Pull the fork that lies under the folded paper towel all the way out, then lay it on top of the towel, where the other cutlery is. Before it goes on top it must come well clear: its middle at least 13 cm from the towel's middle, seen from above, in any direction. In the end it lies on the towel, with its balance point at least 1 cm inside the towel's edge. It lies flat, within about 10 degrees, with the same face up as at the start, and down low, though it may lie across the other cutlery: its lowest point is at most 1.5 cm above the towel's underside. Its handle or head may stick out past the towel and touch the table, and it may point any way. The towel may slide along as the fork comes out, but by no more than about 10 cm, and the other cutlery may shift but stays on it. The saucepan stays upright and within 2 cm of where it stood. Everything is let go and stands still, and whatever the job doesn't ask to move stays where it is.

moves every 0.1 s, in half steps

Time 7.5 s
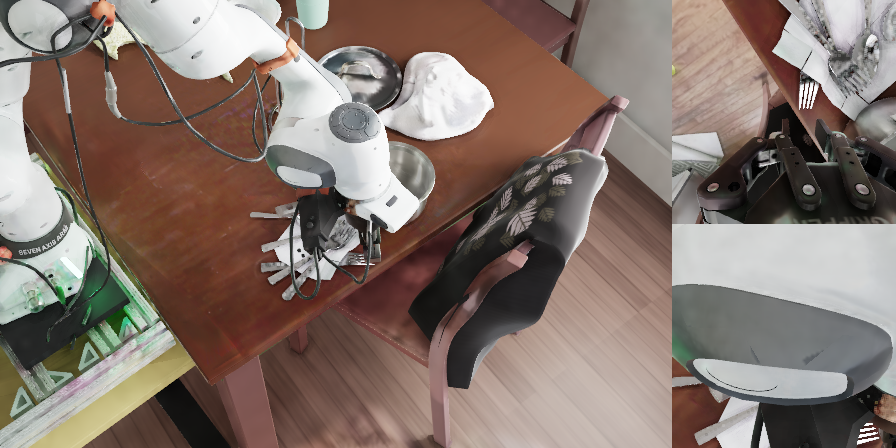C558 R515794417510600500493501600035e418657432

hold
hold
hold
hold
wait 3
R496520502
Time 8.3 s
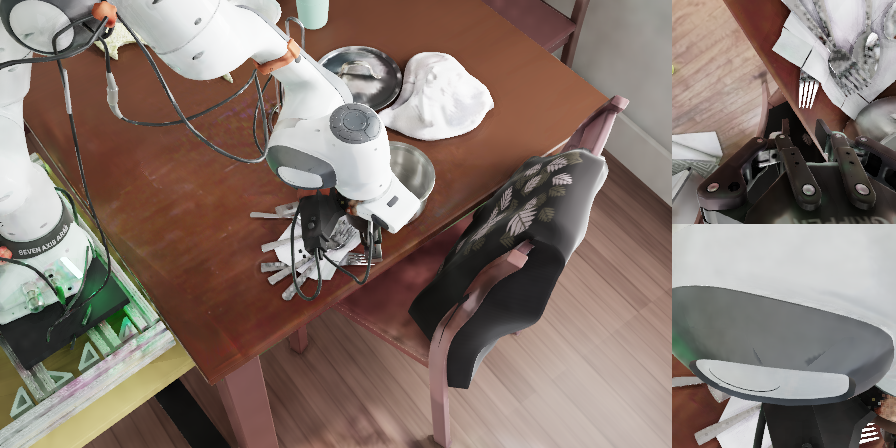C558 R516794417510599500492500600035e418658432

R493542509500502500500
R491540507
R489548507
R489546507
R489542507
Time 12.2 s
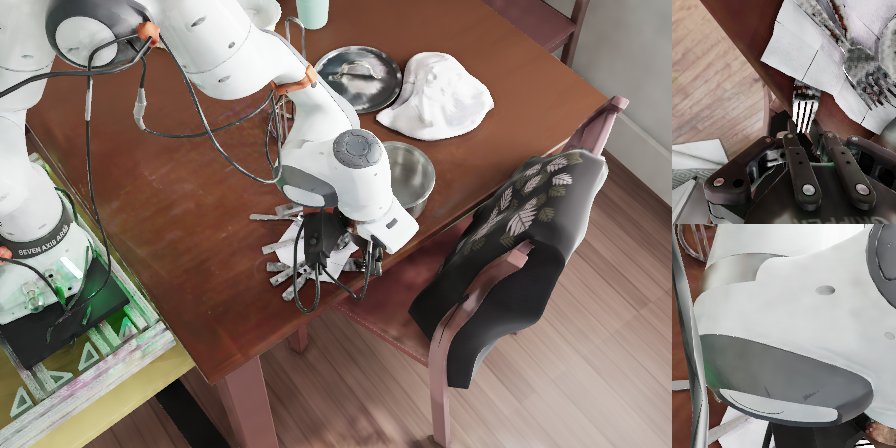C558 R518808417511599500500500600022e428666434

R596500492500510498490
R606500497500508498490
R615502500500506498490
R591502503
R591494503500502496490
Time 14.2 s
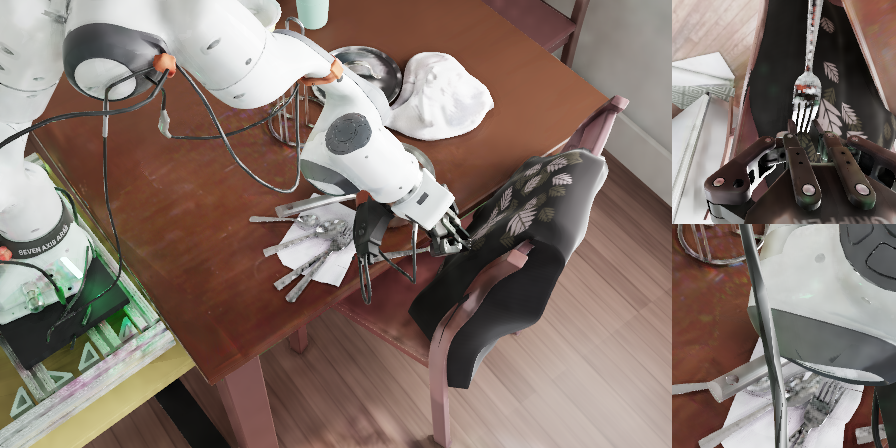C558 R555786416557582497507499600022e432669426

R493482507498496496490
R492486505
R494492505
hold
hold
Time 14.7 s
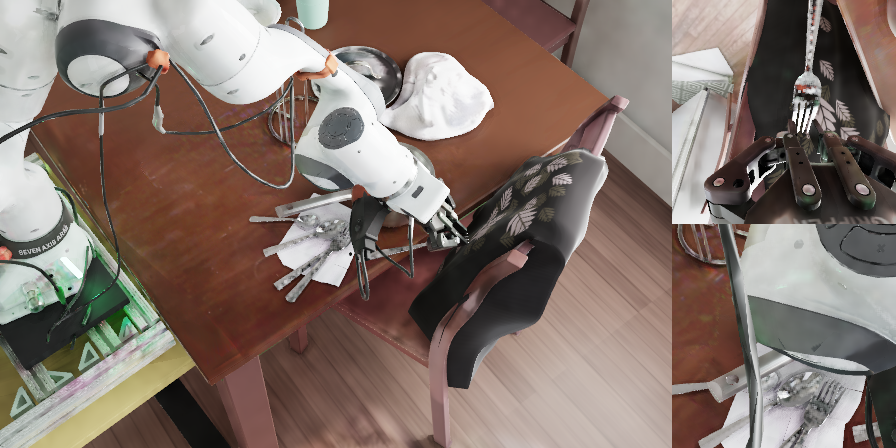C558 R553784417558581497505500600022e430667426

R502504496
R504502498
R504502498
R504502500
R504502502
R504502502
R504502502
R504502500
R504502500
R504502500
R504502500
R504502500
R504502500
R504502500
R502502500499498508490
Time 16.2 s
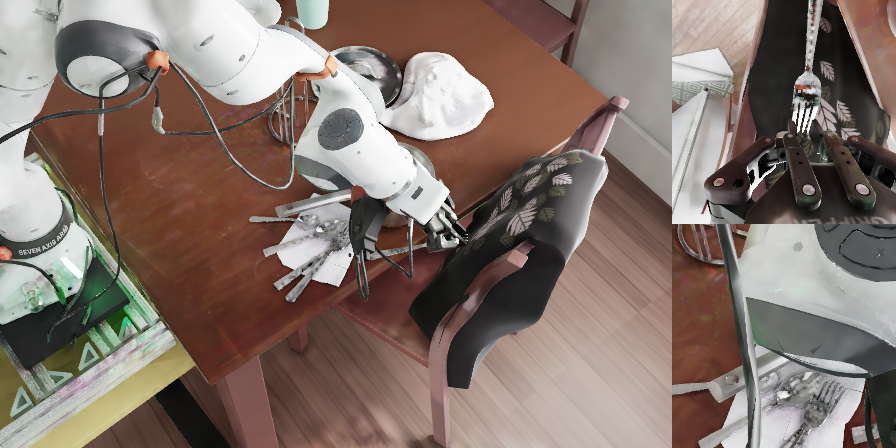C558 R553784417558581497505500600022e430667426

R498502500499498514490
R492502503501496528490
R489500507502494538490
R475500511503492544490
R461500512501492546490
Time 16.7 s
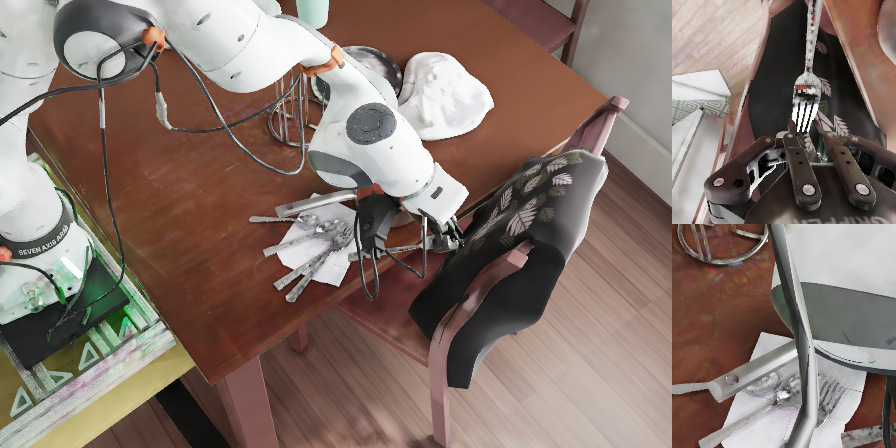C558 R551786417543591500500500600022e429667431

R439512510498484540490
R423520510496476535490
R407526512495470531490
R395528513493466529490
R403520510494470523490
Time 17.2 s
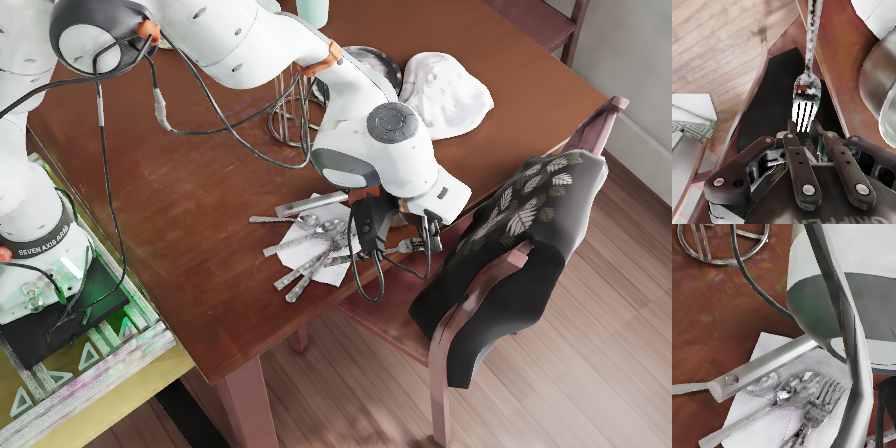C558 R542791419526597502485502599021e429666432

R399518513496470523490
R393518515496468523490
R403512512498472520490
R409510510498472520490
R414510507498470520490
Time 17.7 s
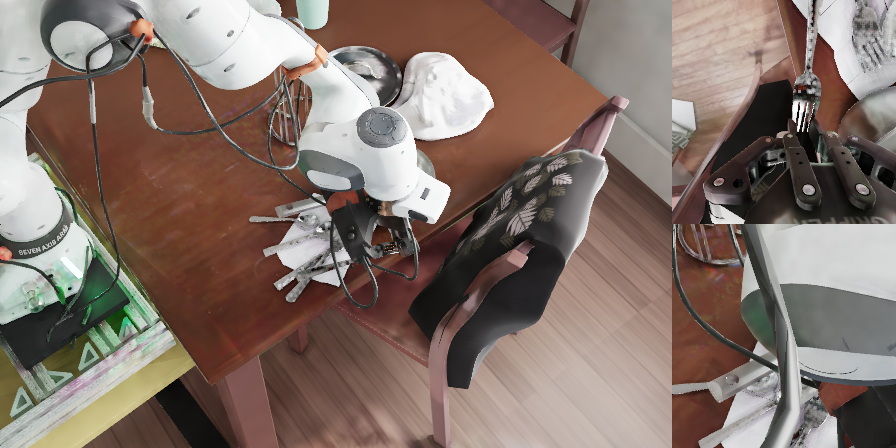C558 R528798422514599503466502594021e426664432

R426510506498476518490
R434512503499484514490
R448516501499492510490
R456518501501496506490
R466516498
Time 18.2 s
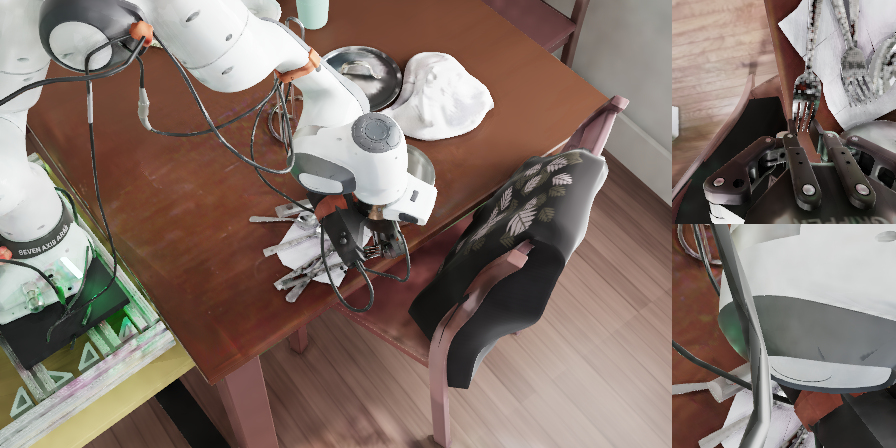C558 R520803423507600503458500591021e426664431

R476510497
R483510494
R487512495
R489516495
R489520495
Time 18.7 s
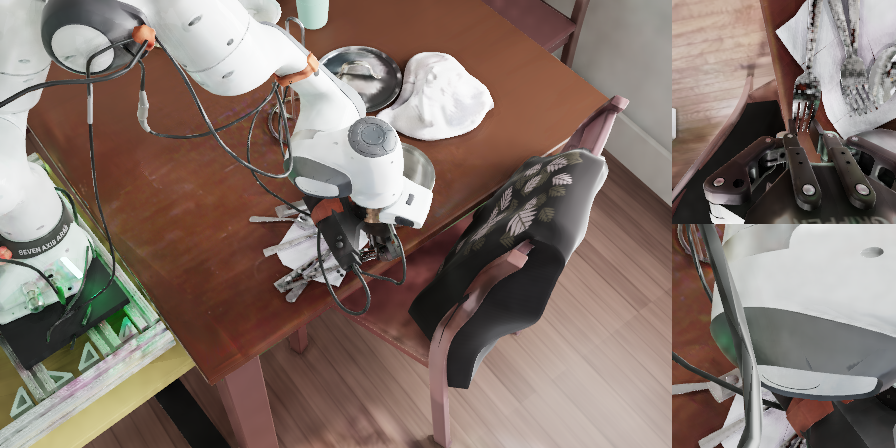C558 R519805423507600503457500590021e427664431

R490520497
R492514497
R492508497
R494502497
R494498497
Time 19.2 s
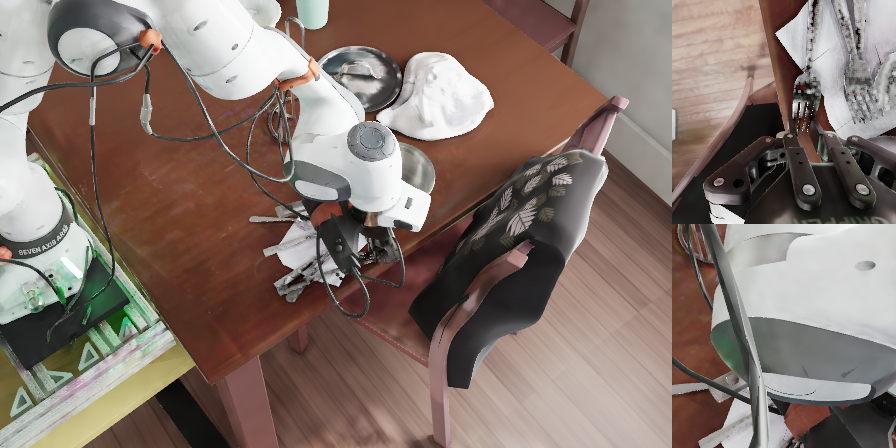C558 R518808423507600503457500590021e428665431

R494498497
R494498499
R494498499
R494498499
R494498501
R496496500
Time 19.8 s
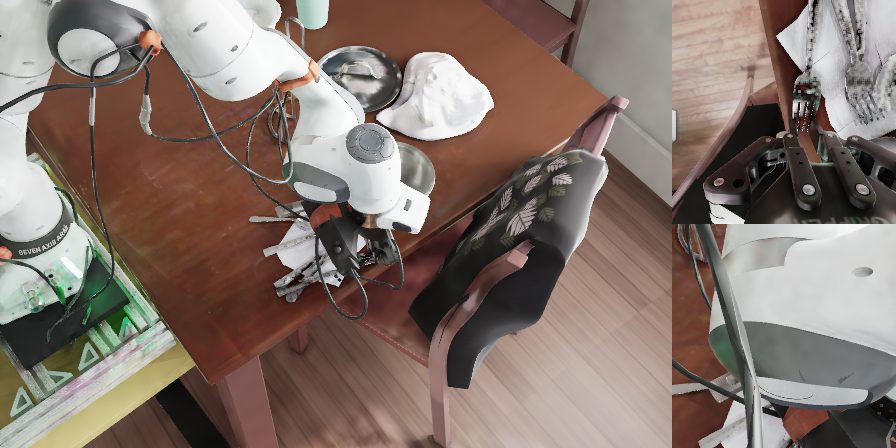C558 R518808422507600503458500591021e428665431

R496496502
R496496502
R496496500
R498496500
R498496500
R500496500
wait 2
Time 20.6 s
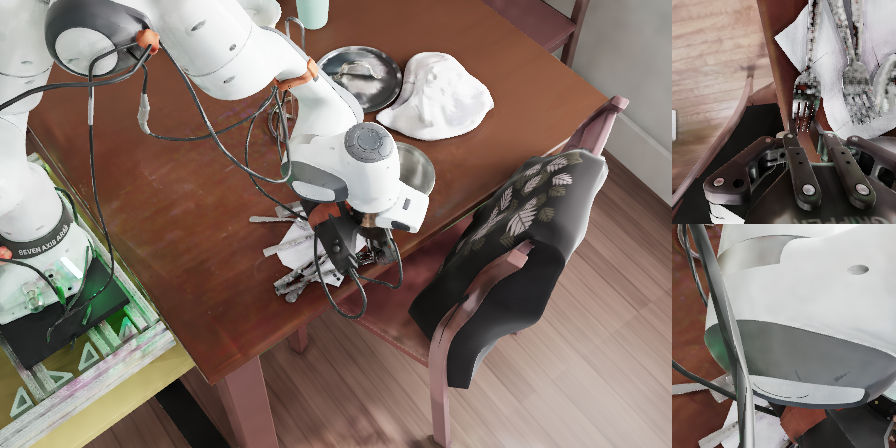C558 R518808422507600503458500591021e427665431

hold
R500500500500500502519
R500500500500500502519
R500500500500500502519
R500500500500500502511
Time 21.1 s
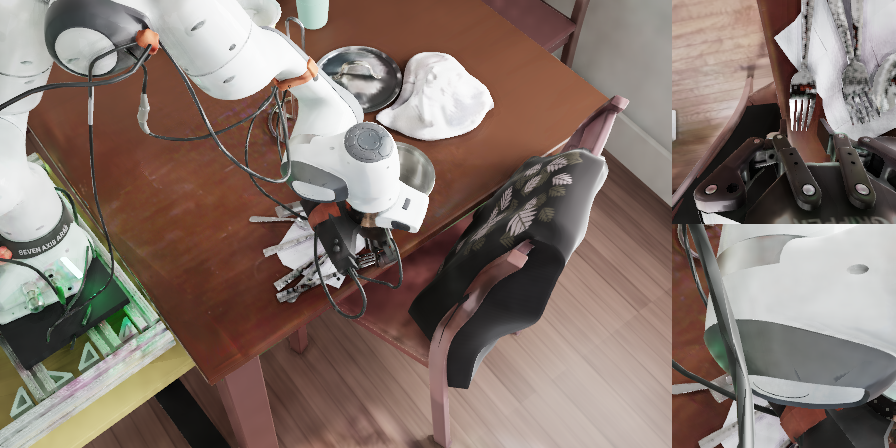C558 R518808422507600503458500591040e427665431

hold
hold
hold
hold
hold
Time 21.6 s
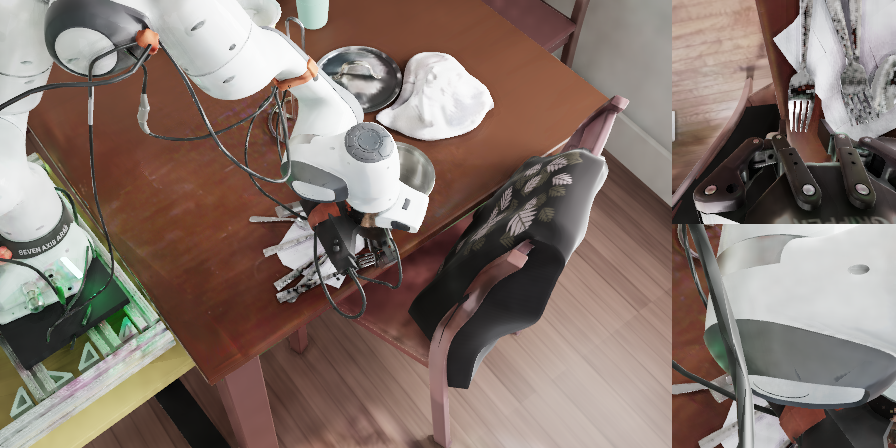C558 R517808423506600504458499591040e427665431

hold
hold
hold
R502478498
R502454498
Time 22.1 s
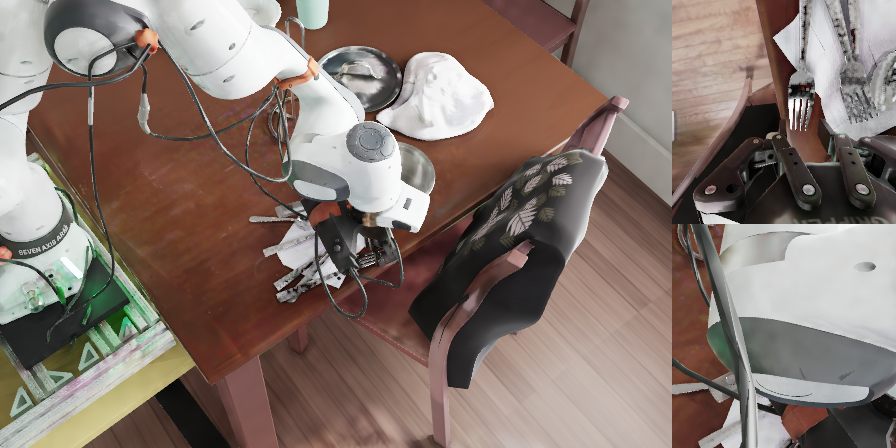C558 R518807423506600504458499591040e427665431

R500414498
R498380498
R496378500
R492388505
R488430505
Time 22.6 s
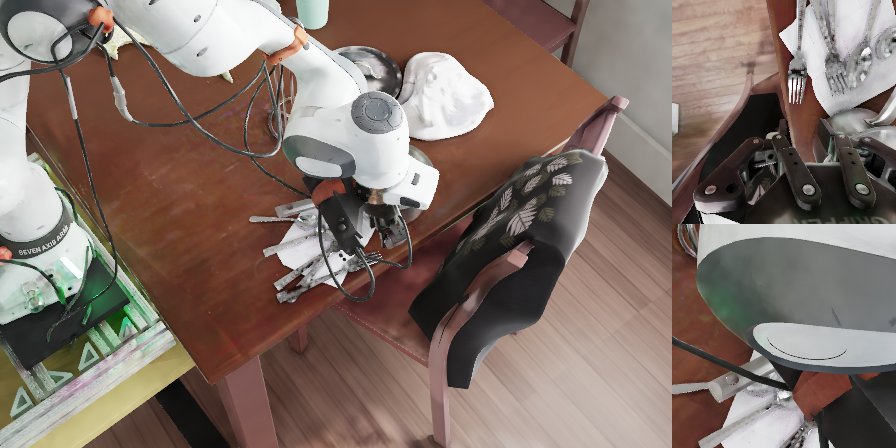C558 R519787422507600505456498590040e418657429

R488470505
R488500503494504501500
R488514501494504501500
R488514501494504501500
R492512501
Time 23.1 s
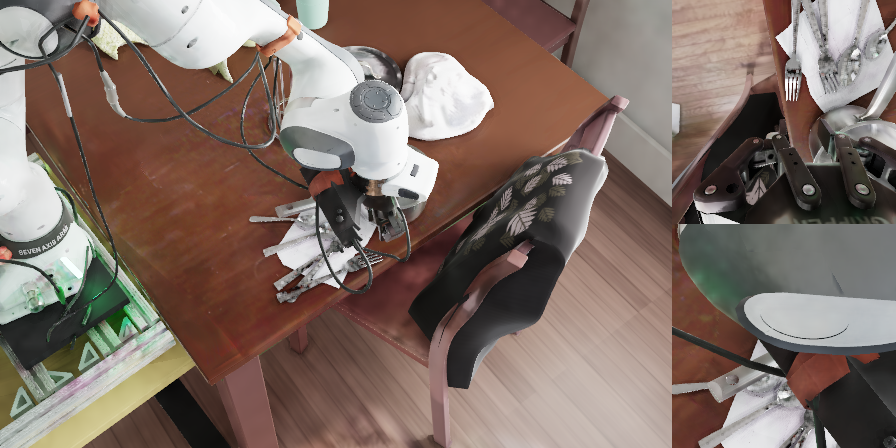C558 R518784422506600505457498590040e415655429

R496508500
R502506500
R504502500
R504502498
R504500498
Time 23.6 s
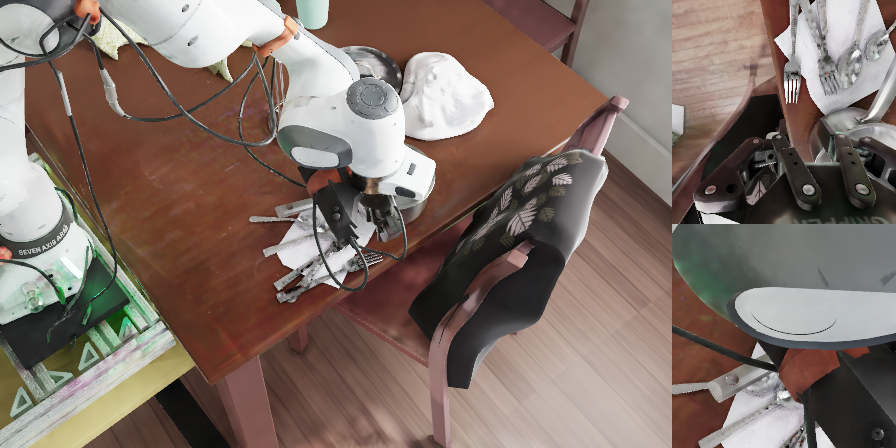C558 R518785423506600503458500591040e415655429

hold
hold
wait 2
R500524498502498496500
R498546496503498494500
R494572497507498491495
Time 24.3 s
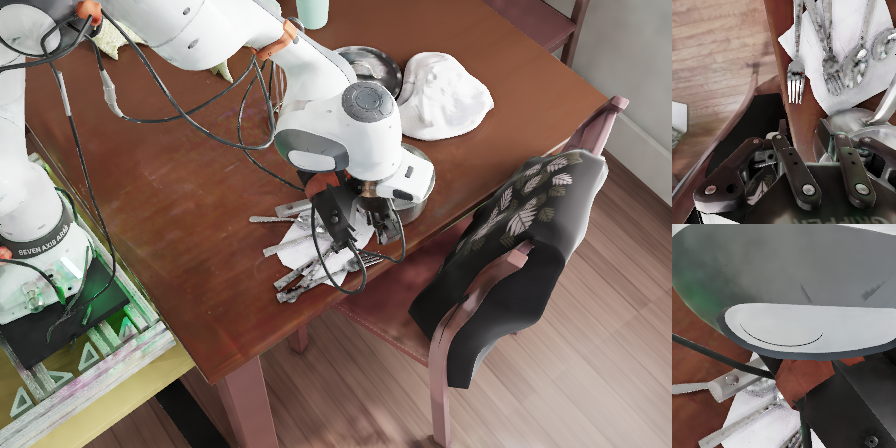C558 R518787422509600502458501591040e416655429

R494584499509496489495
R496582496509496489495
R498570496507496491500
R500556496507496493500
R504536500506496495500
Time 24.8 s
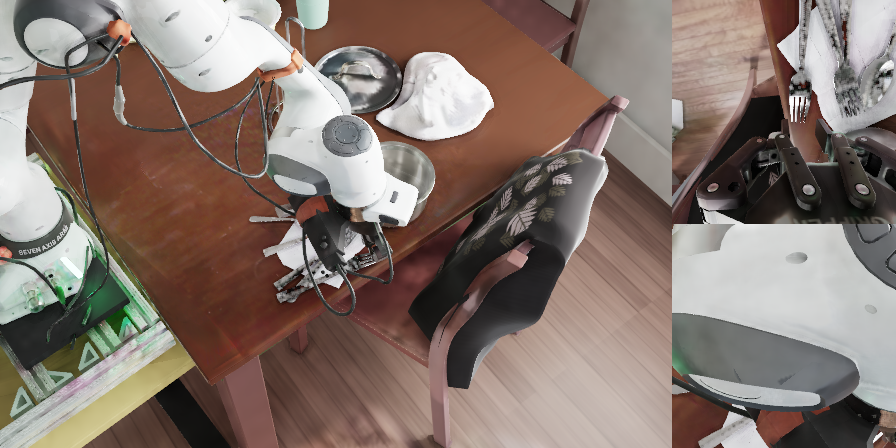C558 R516801421514599505458502591035e421659429

R504528502506496497500
R504524502506496497500
R504524504506496497500
R506518501
R504520502
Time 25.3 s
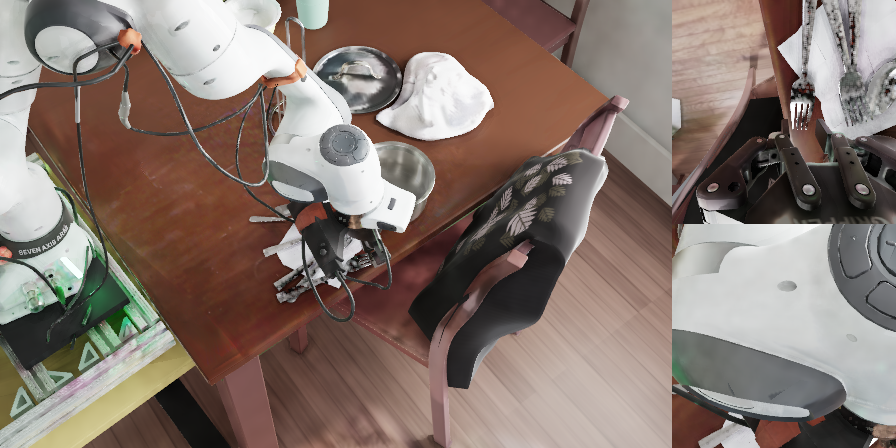C558 R516804421515599505457501590035e424661429

R506520501
R506524503
R506524501
R506520501
R508514501
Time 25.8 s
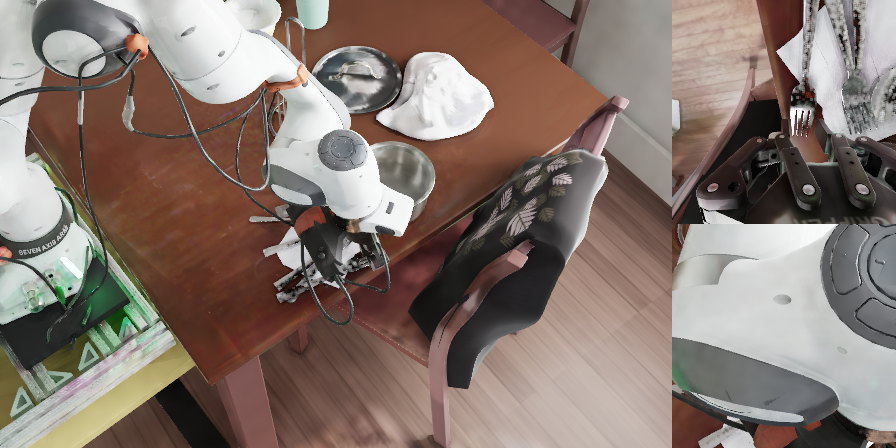C558 R515807421515599505457502590035e425662428

R510508503
R510504503
R510504503
R510504503
R510504501
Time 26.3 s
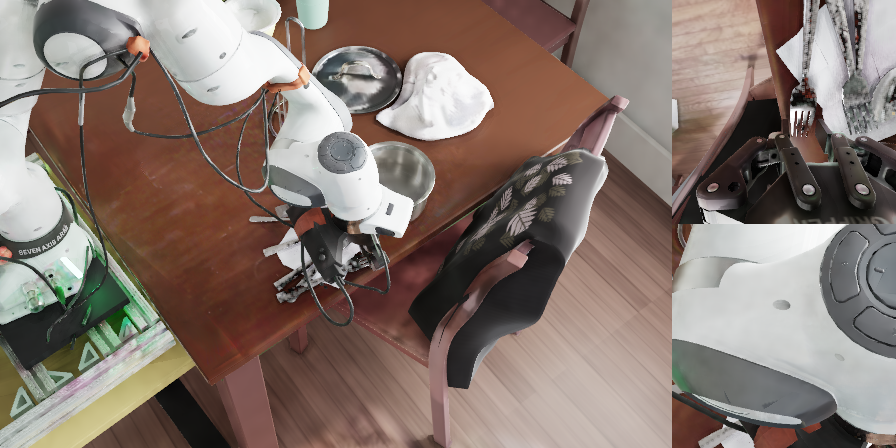C558 R516807421515599507457501590035e425663428

R508504501
R506504501
R502504502
hold
hold
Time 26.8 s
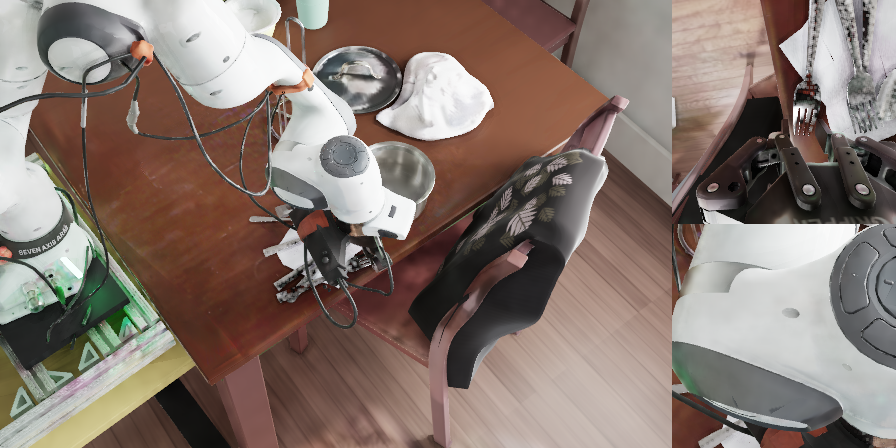C558 R517808421516598508456500590035e426663427

hold
hold
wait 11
R498498500500500502464
R498498500500500502464
R498498500500500500468
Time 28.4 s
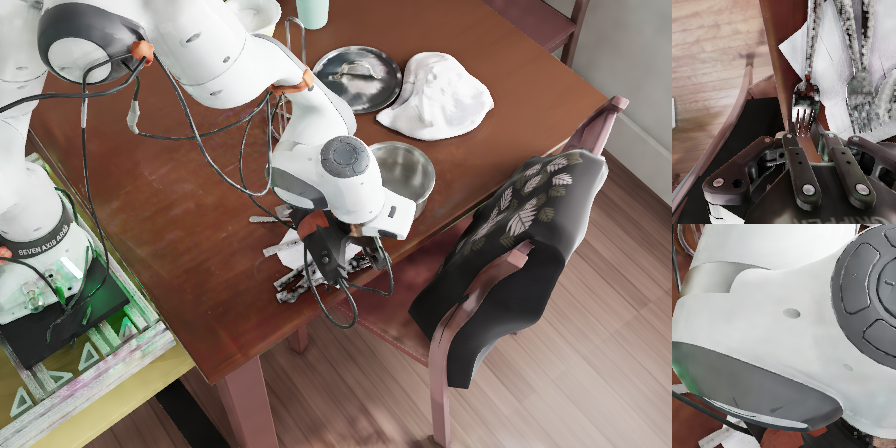C558 R517808421515599508456500590023e426663427

R500496500500500500477
R500496500500500500477
R500496500500500500477
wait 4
R500490504498504502490
R503482506496506504490
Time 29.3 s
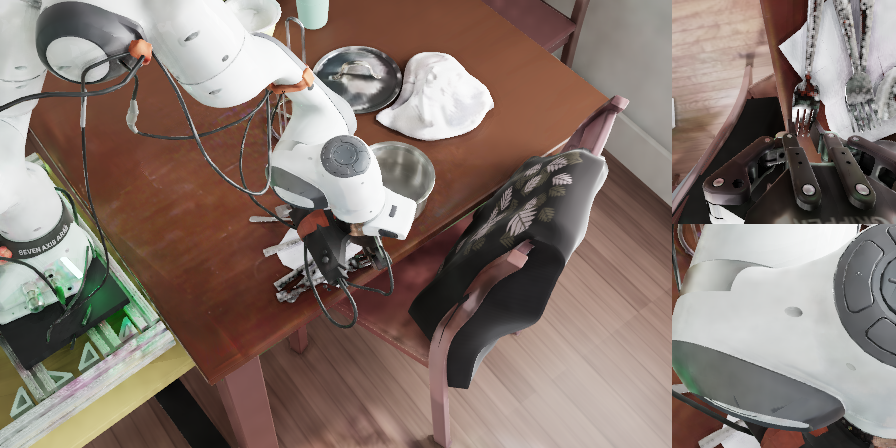C558 R517807421515599508457499590023e426663428

R505488510496508504490
R507496513498510502490
R505508512498510500490
R505516508498508500490
R504516502498506500490
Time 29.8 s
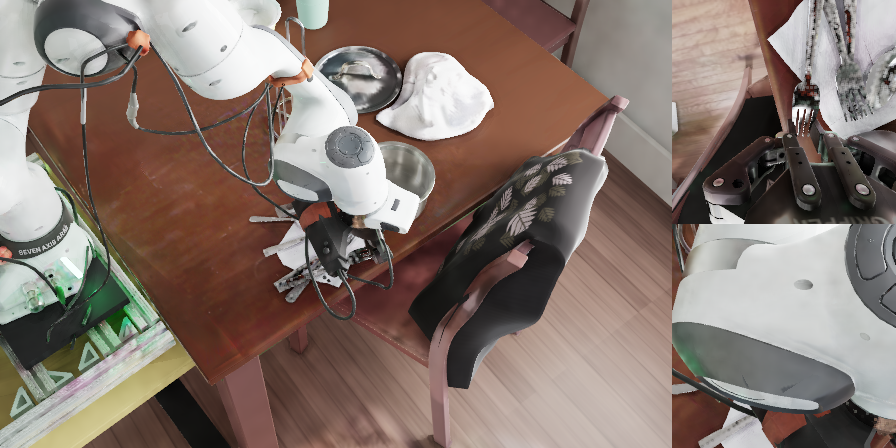C558 R517806423514599507460499592023e425663429

R504516500
R504516500
R504516500
R504516500
R504516500
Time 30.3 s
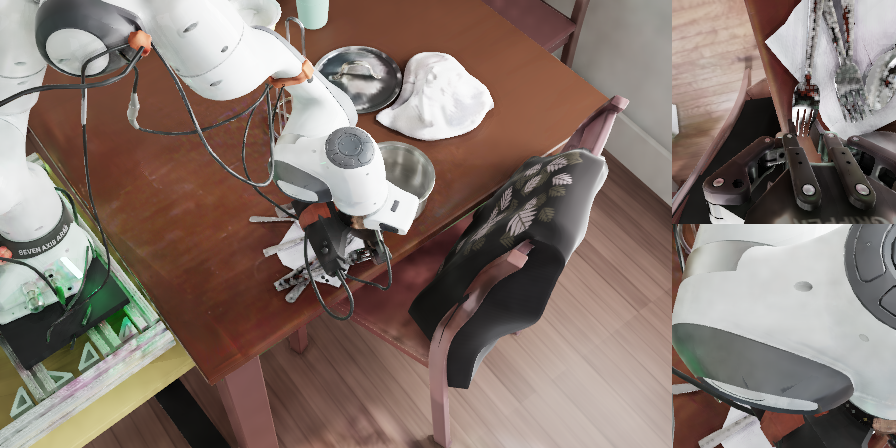C558 R517807423513599507461498592023e426663429

R506512499
R510506497
R508502497
R506498497
R502498498
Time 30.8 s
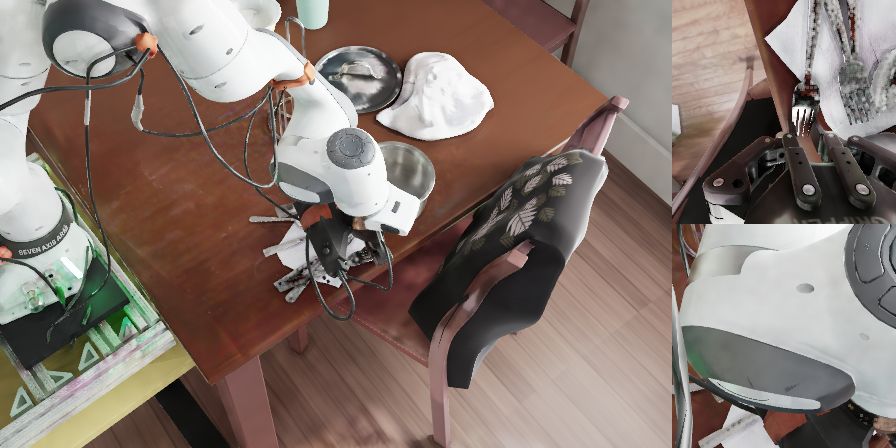C558 R518808423514599506462500592023e427664430

hold
hold
R498498500500500500518
R498498500500500500518
R498498500500500500518
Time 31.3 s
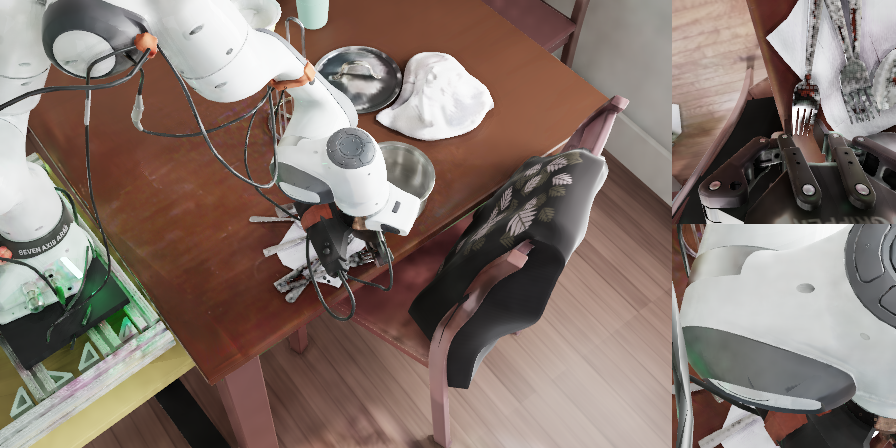C558 R518808423514599506462500592035e427664430

R498498500500500500510
hold
hold
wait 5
R498474500
R498452500
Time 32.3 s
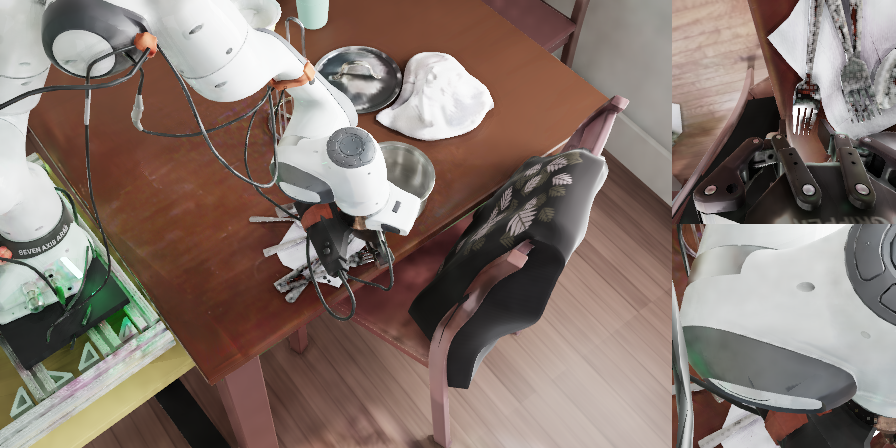C558 R518807423515599505462501592041e426663430

R496410500
R492378503
R485374506
R479382506
R475424507
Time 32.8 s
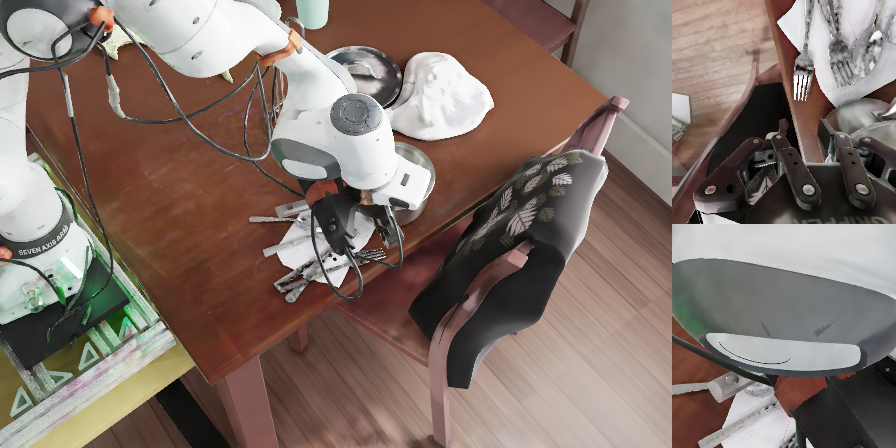C558 R521788423516599505462502592041e417656430

R472462505
R474490503
R478504502
R482506502
R486502501
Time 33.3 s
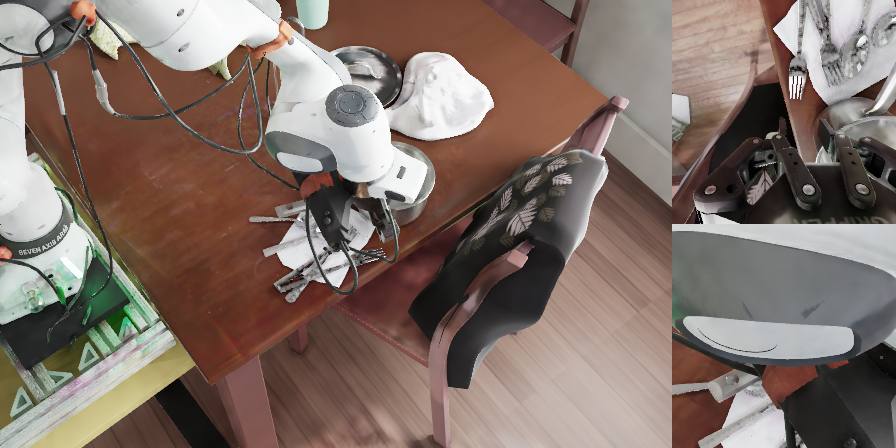C558 R519785423516599506462501593041e413654429

R490500501
R494498501
R496496500
R498496500
R498496500
